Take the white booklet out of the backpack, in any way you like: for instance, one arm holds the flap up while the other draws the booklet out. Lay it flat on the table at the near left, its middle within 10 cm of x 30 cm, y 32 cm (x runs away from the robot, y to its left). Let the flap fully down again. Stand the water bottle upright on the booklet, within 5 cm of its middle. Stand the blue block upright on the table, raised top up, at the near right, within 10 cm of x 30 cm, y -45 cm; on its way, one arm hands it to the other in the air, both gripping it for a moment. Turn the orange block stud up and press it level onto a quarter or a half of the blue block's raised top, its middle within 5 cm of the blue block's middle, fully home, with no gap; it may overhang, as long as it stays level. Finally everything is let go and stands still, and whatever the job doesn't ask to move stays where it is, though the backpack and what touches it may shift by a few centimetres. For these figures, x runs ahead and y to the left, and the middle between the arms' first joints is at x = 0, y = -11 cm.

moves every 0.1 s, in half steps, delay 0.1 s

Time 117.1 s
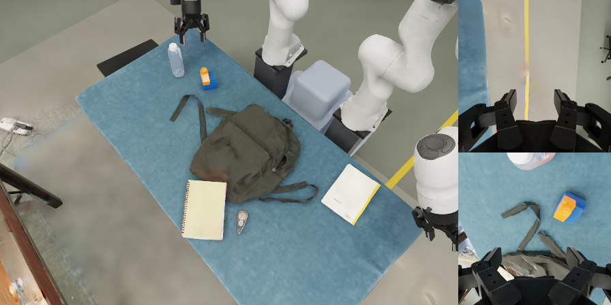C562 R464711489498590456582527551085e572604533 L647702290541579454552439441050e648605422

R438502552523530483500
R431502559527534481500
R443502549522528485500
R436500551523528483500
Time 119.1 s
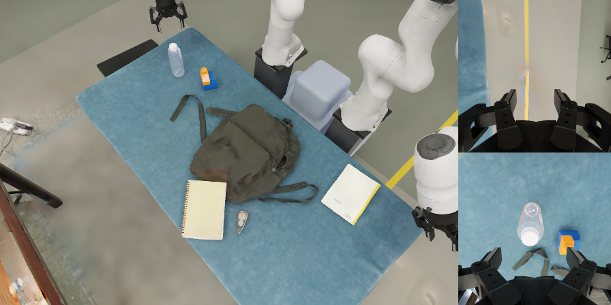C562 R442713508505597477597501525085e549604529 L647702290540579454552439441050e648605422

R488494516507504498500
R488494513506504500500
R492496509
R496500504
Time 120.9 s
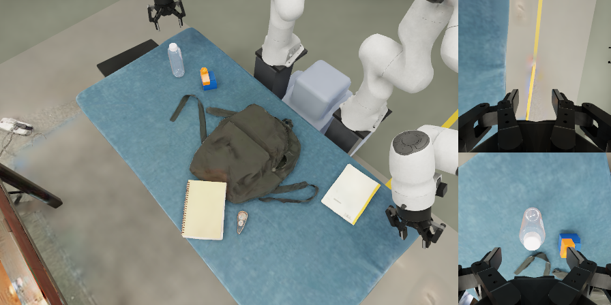C562 R441712511505598480597500524085e548604529 L627705292534582454562444445044e644605420

L424532492502488510500
L413534492501486511500
L430530491502488507500
L426532493502490507500
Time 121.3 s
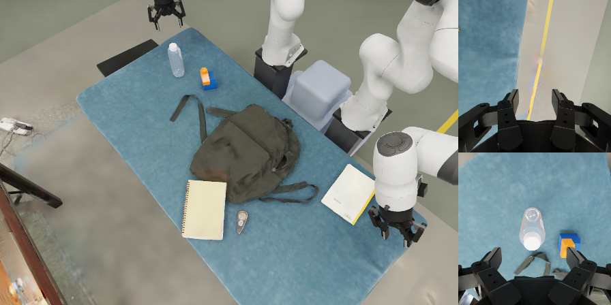C562 R441712511505598480597500524085e548604529 L615707293531584455568448448044e640605418

L423532493502488510500
L413534492501486511500
L432528493500490508500
L427530492500490508500
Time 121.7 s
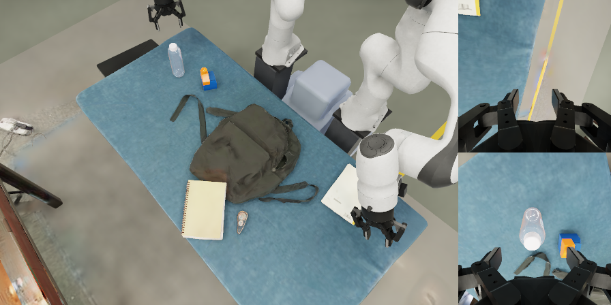C562 R441712511505598480597500524085e548604529 L604710294528585456573451452044e634606416

L422534492502488510500
L410536493501488511500
L429532490500490508500
L423534490500490508500
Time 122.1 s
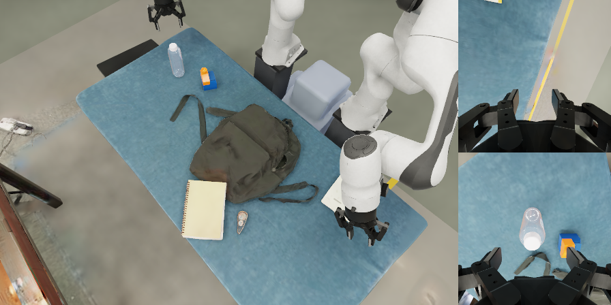C562 R441712511505598480597500524085e548604529 L593713295525587457577455455044e629608414

L419534489501490511500
L407534490499488513500
L426530487499490510500
L421532489499490510500
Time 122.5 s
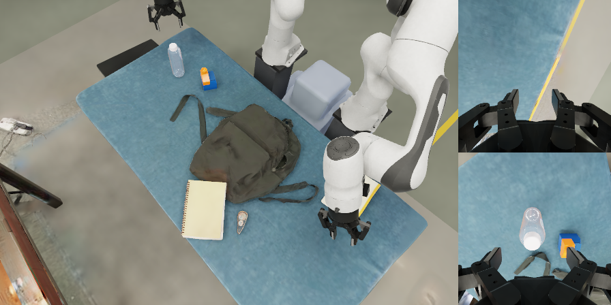C562 R441712511505598480597500524085e548604529 L584715295523588458581459458044e625609412

L416536489499490513500
L407538490500490516500
L424532489501492511500
L421534489499492510500
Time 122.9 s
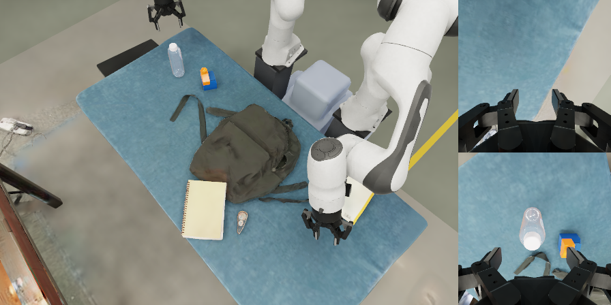C562 R441712511505598480597500524085e548604529 L572718296519589458585464462044e619611410

L416534489498490511500
L404536490498488514500
L421534489499490513500
L419536489501490511500
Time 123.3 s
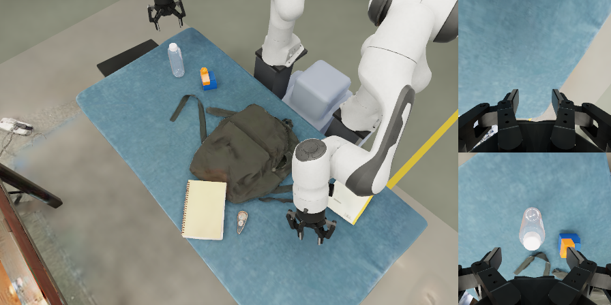C562 R441712511505598480597500524085e548604529 L560720297515590458589469466044e613614408

L414536488499490513500
L406538489498490514500
L423532488498492511500
L419534489498492511500
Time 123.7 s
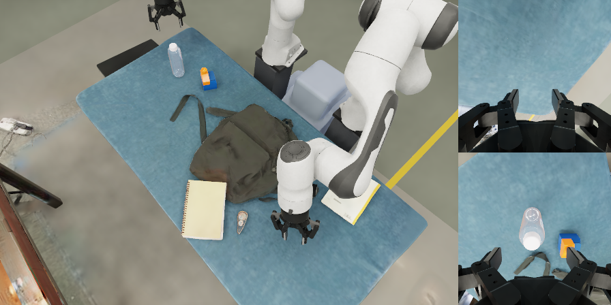C562 R441712511505598480597500524085e548604529 L550723297512590459592474470044e609617406

L413536490499490513500
L402538490500488516500
L421534489499492513500
L417536488498492511500
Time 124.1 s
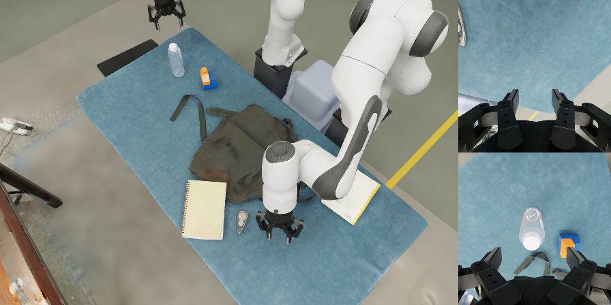C562 R441712511505598480597500524085e549604529 L537726298508591459595480474044e603622404

L413536490499490513500
L402538490498490514500
L419534489498492511500
L414536491498492511500
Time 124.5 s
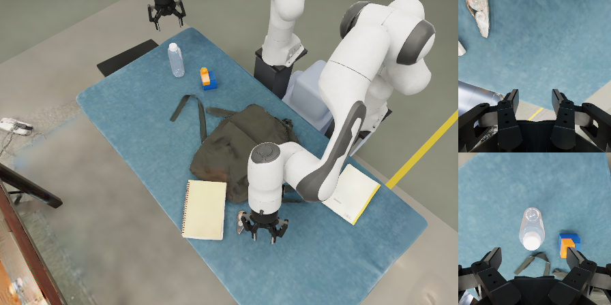C562 R441712511505598480597500524085e549604529 L526729298505591458596485478044e598626403

L412538491499490513500
L400538492500488516500
L420532491499492513500
L417536491499492513500
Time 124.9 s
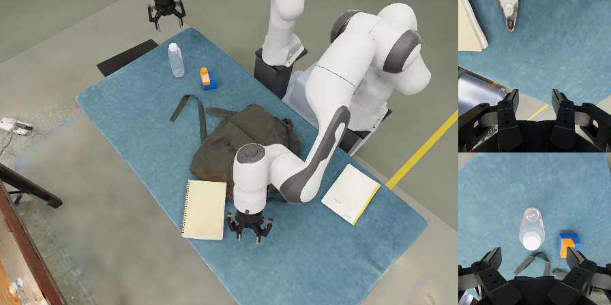C562 R441712511505598480597500524085e549604529 L514731299501591457598491483044e593631401

L413540492499490513500
L403542492499490513500
L419538492499492510500
L419548495500492508500
